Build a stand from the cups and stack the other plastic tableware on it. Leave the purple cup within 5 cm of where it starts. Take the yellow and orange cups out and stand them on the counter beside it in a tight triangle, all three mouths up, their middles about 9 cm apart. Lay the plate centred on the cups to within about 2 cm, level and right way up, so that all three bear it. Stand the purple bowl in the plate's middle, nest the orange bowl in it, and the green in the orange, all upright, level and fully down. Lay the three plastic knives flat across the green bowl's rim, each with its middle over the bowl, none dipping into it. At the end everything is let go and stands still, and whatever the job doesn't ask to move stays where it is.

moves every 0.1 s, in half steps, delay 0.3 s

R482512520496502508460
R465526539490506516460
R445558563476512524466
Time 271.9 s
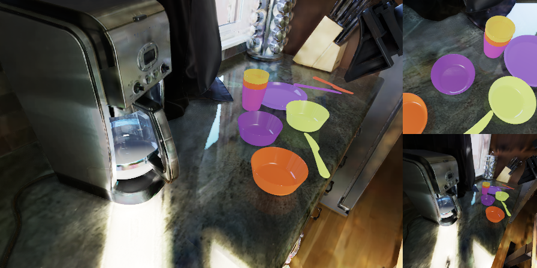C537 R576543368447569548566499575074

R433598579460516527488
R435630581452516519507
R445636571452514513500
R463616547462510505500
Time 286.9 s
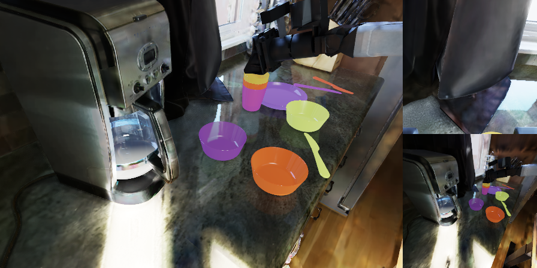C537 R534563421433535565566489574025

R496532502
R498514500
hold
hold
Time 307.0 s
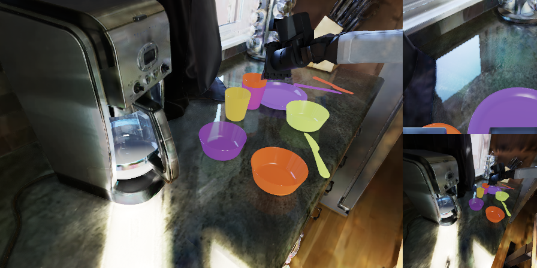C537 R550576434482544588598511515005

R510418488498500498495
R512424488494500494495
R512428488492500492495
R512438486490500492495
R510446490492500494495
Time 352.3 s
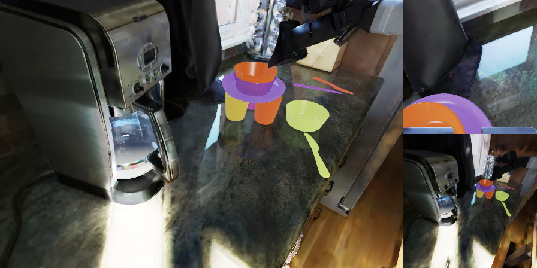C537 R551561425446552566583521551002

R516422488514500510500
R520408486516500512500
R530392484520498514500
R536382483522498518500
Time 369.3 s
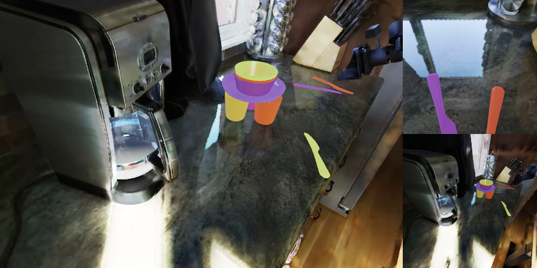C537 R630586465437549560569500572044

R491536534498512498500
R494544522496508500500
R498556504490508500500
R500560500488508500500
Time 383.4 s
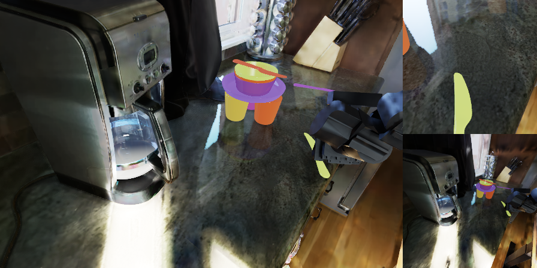C537 R578596366511554584599498489044

R482506506496498506500
R482506506496498506500
R482506506496498506500
R482506506496498506500
R482506506496498508500
R482506506496498508500
R482506506496498508500
R482506504496500508500
R482506504496500508500
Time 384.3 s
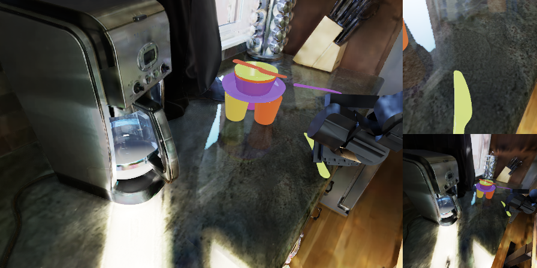C537 R578597366511554584599496489044

R484504504496500508500
R484504504498500508500
R484504506498500508500
R484504506498502508500
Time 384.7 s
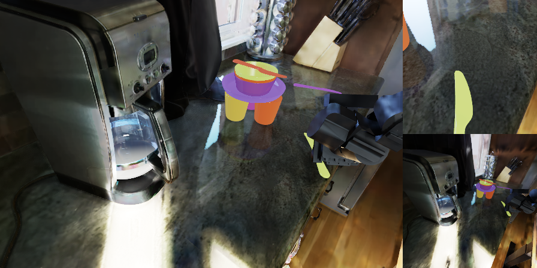C537 R578597366511554584599496490043

R484504504498502508500
R484504504498502508500
R484504504496502508500
R484506504496500508500
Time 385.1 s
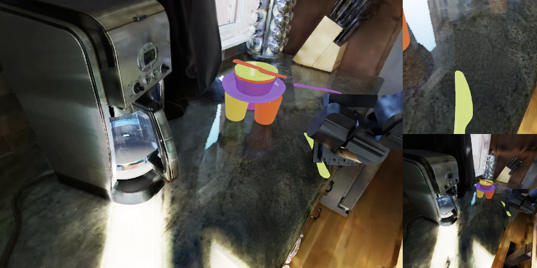C537 R578597366511554584599496490043

R484506504496500508500
R484504504498502508500
R484504504498502508460
R484504504498502508460
R496504502496502504470
R504504500496502500487
R504504500496502500487
R504504500496502500487
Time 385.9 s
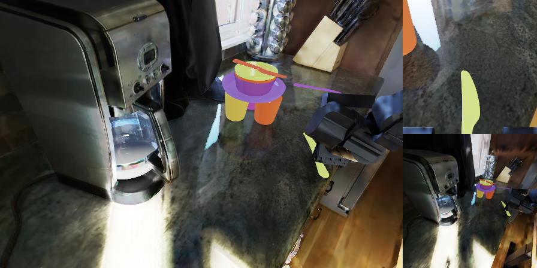C537 R575597367508554584600499491013

R498468502502502512490
R494434504506502522490
R498424504508502528490
R500416500511500532490
R500422498510500528490
R500440496508500520490
R500462496506500512490
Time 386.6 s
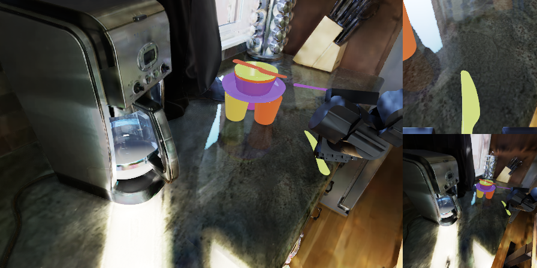C537 R576595367507555583599503490013

R500470496506500508490
R502470498506500508490
R502470498506500508490
R500470498506500508490
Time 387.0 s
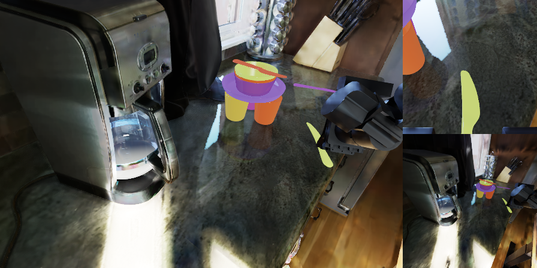C537 R575589367502554584599511490013

R502470498506500508490
R502472498506500508490
R500478498504500506490
R502488498
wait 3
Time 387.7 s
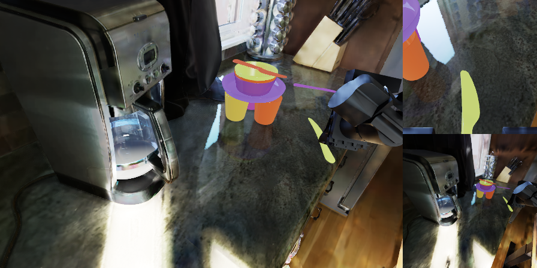C537 R575585367500552585598516490013

R492454514504492502490
R482408528506482506490
R473380542506462498490
R465372555504446490490
R457394563502434480490
R445416567498424474490
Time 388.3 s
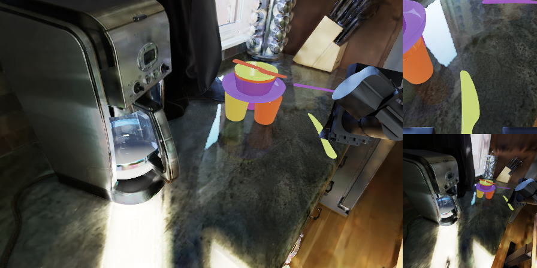C537 R575579369497551586598516494013

R437422571498420476490
R433428575500420478490
R431440575500424480490
R433450573500428482490
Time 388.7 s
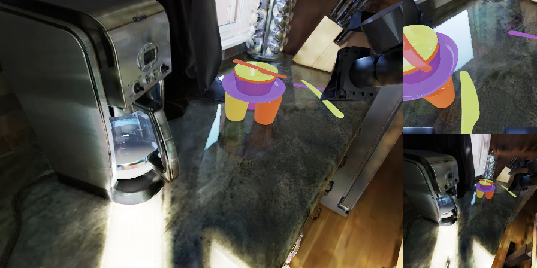C537 R572560380480551584598511516013

R437466567500436482490
R441480563500444484490
R443502559498452484490
R443514559496456484490
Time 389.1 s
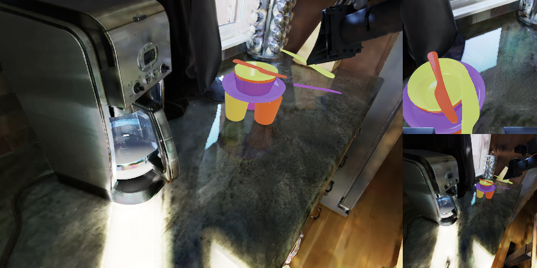C537 R564545395460549577590506543013

R441530563498460486490
R437538569498462488490
R443542567502470492490
R445538565506476498490
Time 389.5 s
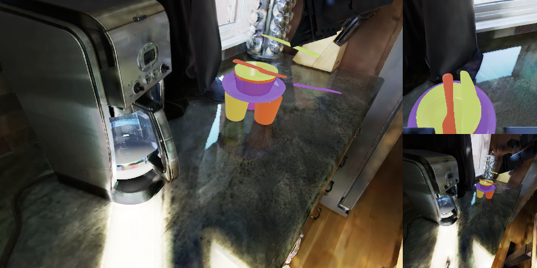C537 R556540407448549570581502559013

R467554543502484498490
R476562530502490498490
R482570520498492496490
R486584510494492492490
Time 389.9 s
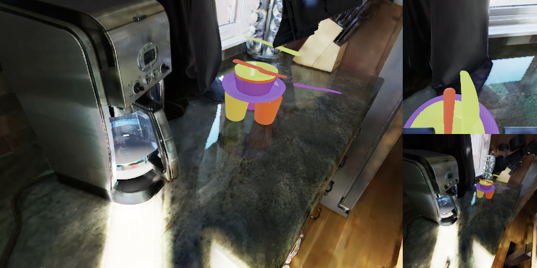C537 R549545416442550564574500567013

R488556508496492496490
R486534510500492498490
R486518512502492502490
R484514512504492502490
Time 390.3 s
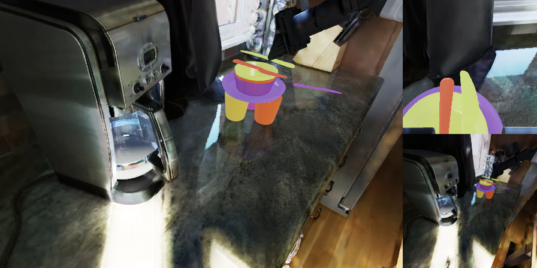C537 R548554417443555562573500568013

R486516512502492502490
R486516512502494500490
R490520510
R492522510
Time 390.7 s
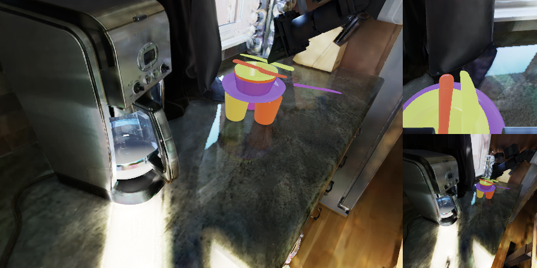C537 R548555417443555561573500568013

R496522506
R500518504
R502508502
hold
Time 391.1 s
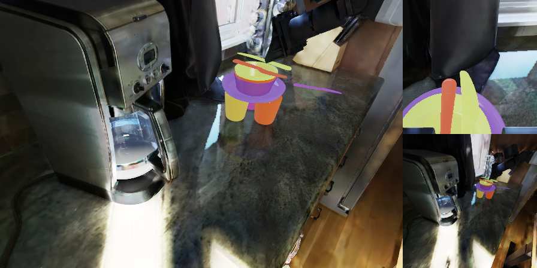C537 R547556418441553561571499570013

hold
hold
hold
hold
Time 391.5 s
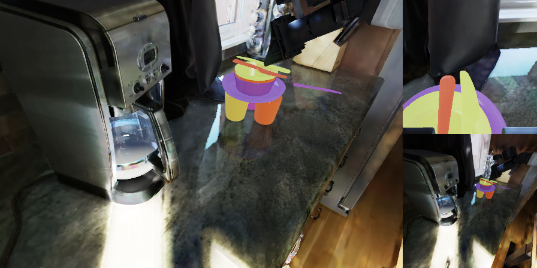C537 R547558419441554560571499570013

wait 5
R502480496504500504514
R506460492506500506511
R508448488508500508511
R512434486510500510500
R514422484512500512500
R518408482516500512500
R532396487518498516500
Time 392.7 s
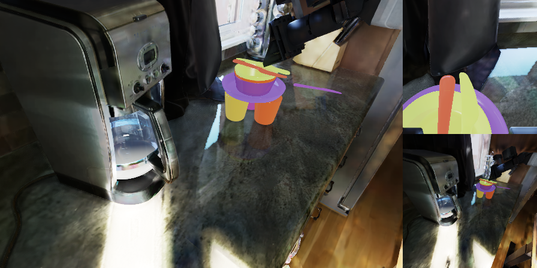C537 R547558419441554560571499570022

R542390495520498518500
R562410507520490516520
R572438515520484512520
R590484525516476508510
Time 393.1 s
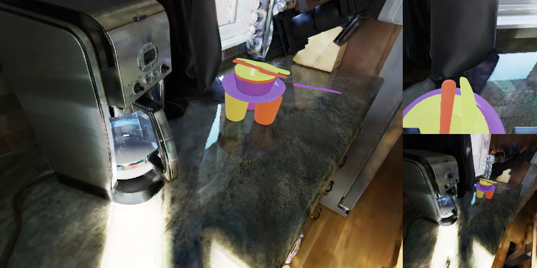C537 R548552418440551562571499570024

R599514532514470504500
R607550544510468502500
R611568552506466500500
R611562548508464502500
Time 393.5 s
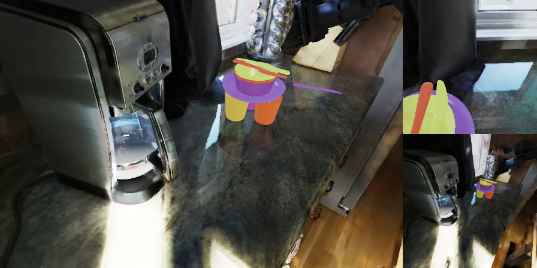C537 R562548424436545562569499572044

R609562550508464504500
R607568548506464502500
R607570546506466502500
R603562544506466502500
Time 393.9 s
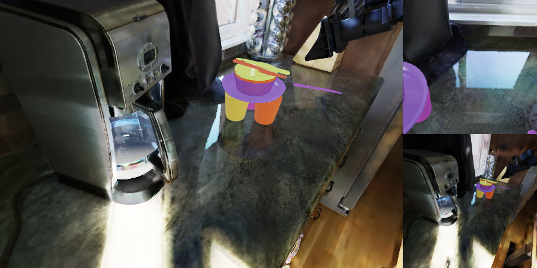C537 R585558435431545556562499578044

R601550540506468504500
R589538537506472504500
R579536531502478502500
R560536519498484502500
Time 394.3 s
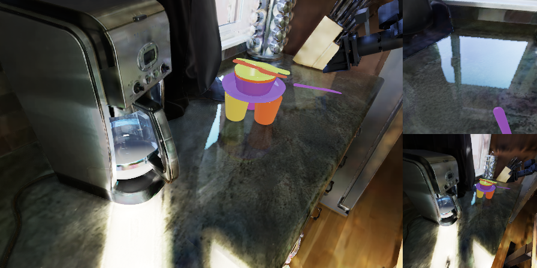C537 R606572447425545549554498584044

R548536511494490502500
R532538499490494502500
R522538496490496502500
R508526490490496502500
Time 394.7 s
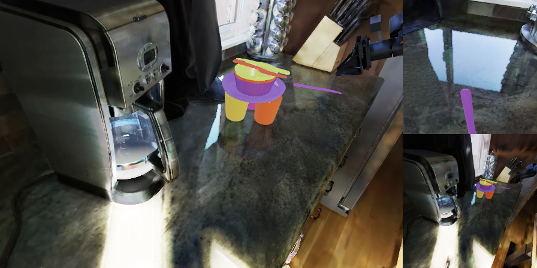C537 R622578456422542546549495587044

R500512488494496502500
R496498490
R494494490
R496494490
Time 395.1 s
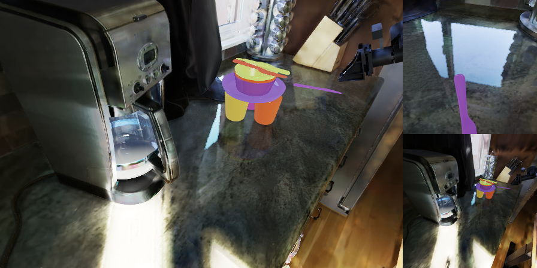C537 R627584457422544544548498588044

R496494490
R496494492
R496494494
R498492496
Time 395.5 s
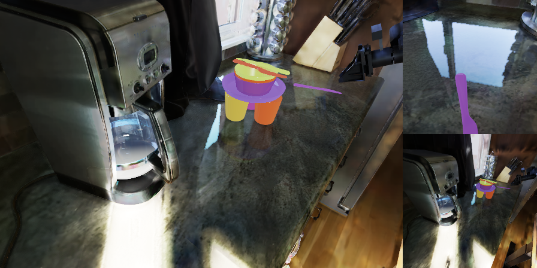C537 R627585457421544543548499588044

R500492498
R500492500
R500492500
R500492500
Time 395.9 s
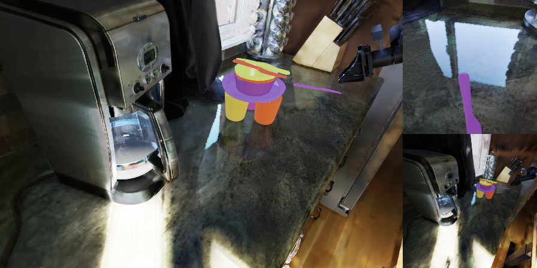C537 R626585456421544542547500588044

R500492502
R500492502
R500492502
R500494500
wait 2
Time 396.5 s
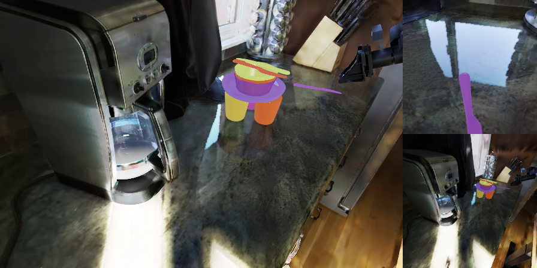C537 R626585456421544542547500588044

hold
R466496519506500500500
R433496539512500500500
R435508559518506500500
R437524573518510500500
R445544557508508500500
R455554543500506498500
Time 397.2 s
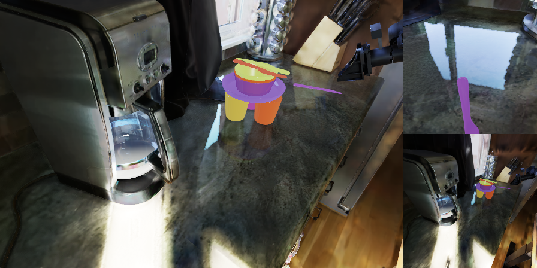C537 R623583458420542543547498588044

R466576529492504498500
R478588522488504496500
R488594512484504496500
R496594508484506496500
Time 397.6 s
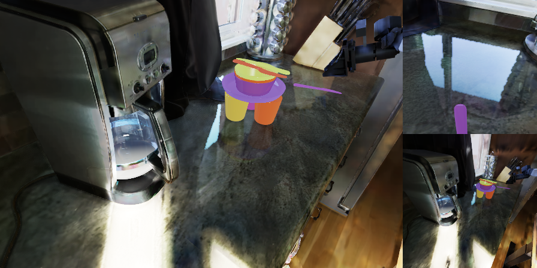C537 R613582463419538545546492589044

R498576508486506498500
R498562506488506498500
R498560506490506498500
R498560506490504498500
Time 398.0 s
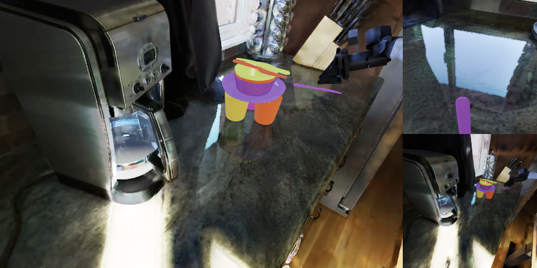C537 R612590464419540543545496589044

R498560506490504496500
R498560506490504496500
R498554506492504496500
R498534506494504498500
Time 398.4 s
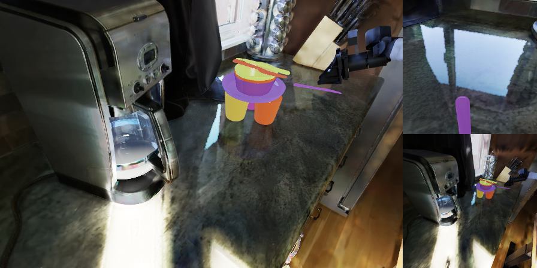C537 R612590464419540543546497589044

R496510504
R496502502
R496502500
hold
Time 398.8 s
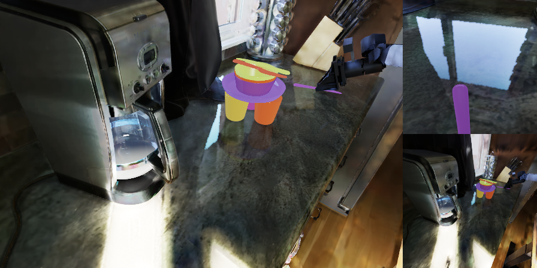C537 R612597464421543543547500588044

hold
R502504498
hold
hold
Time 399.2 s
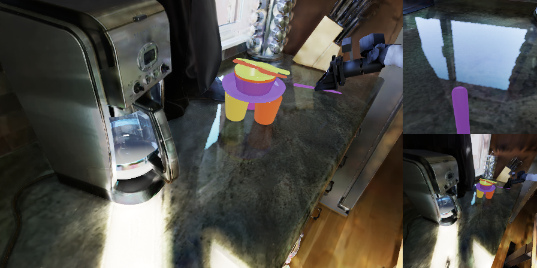C537 R612597465421543543548499588044

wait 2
R502502498500500500460
R500502498500500500460
R502502498498500500470
R502502496498500498486
R502502496498500498486
R502502496498500498486
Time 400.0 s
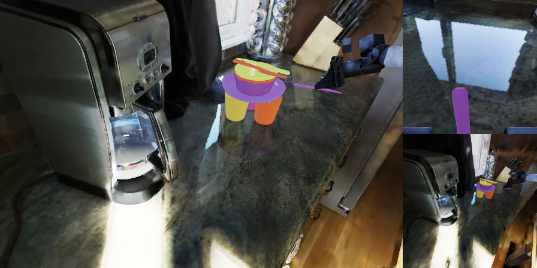C537 R612597465420542543547499588015

R502450498508500498490
R502398502518500498490
R502402498518500498490
R502406496518500498490
R500408498518500500490
R498414498516498500490
R498420502516498500490
R498424502516498500490
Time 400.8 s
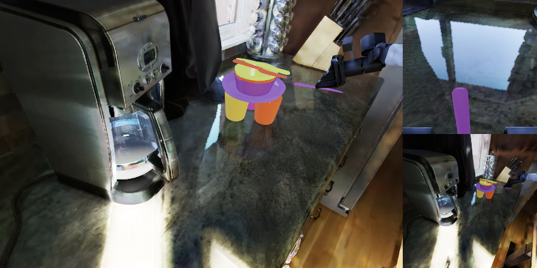C537 R612596465421543544548499588015

R498422504518498500490
R498422504518498502490
R498424504518498502490
R498434504514498502490
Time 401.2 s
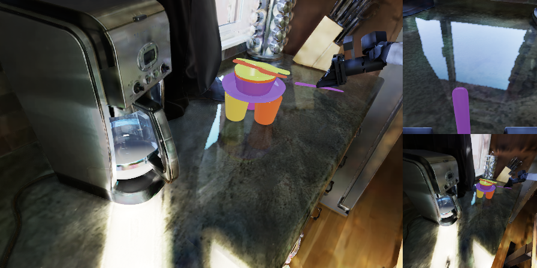C537 R612595464421543544548499588015

R498458504510498502490
R498486504
R498510498
R498514498
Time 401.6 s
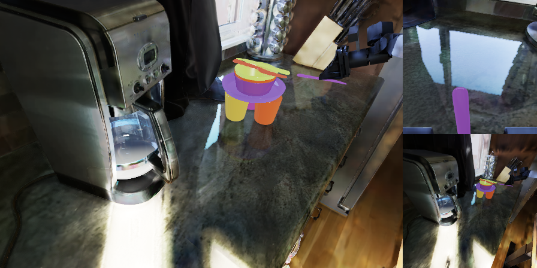C537 R612586465421541547548493587014

R498514498
R498514498
R498514498
R498514500
R500514500
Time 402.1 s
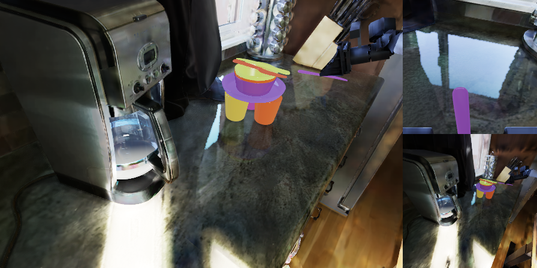C537 R612584465421540547548492587014

R500514500
R500514502
R500510502
R502506504
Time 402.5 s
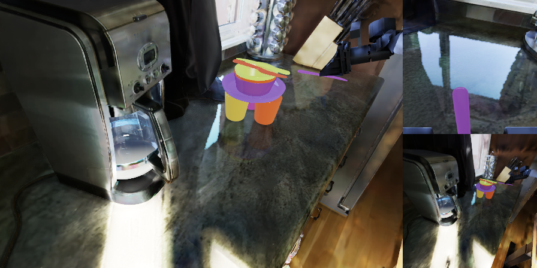C537 R612583465421539547547492588014

R502506504
R500506502
R500506502
R500506502
R500506502
R500506500
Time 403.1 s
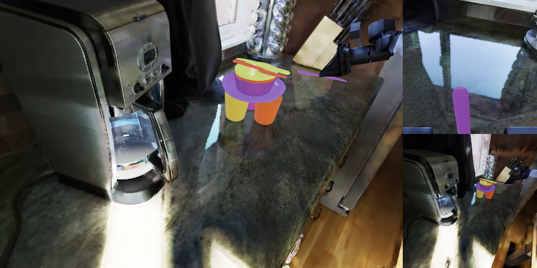C537 R612584464421539546547493588014

R500506502
R500506500
R500506502
R500506500
R500504500
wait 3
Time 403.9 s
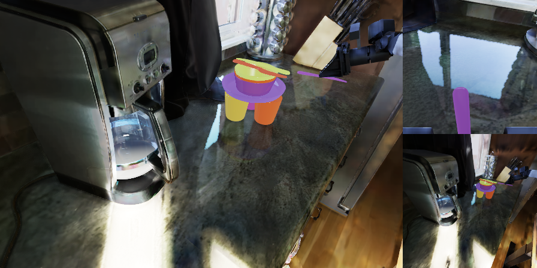C537 R612585465421539546547493588014

R478450494510502500490
R454398491520502500490
R440390473516510500490
R431372461516518502490
R425366445512526504490
R423370443510532504490
